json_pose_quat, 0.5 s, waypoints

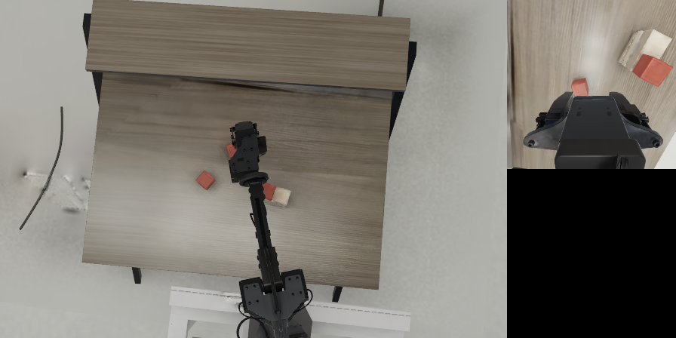R 364 111 124, 0 2 -100, -98 -21 0, 43. Camera 177 73 1303, 13 2 -99, 12 -99 0
{"arm": {"position": [0.364, 0.111, 0.124], "rotation": [0.006, -0.779, 0.627, 0.006], "gripper": 0.043}}

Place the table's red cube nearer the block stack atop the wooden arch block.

{"arm": {"position": [0.378, 0.134, 0.083], "rotation": [-0.005, -0.826, 0.563, 0.004], "gripper": 0.051}}
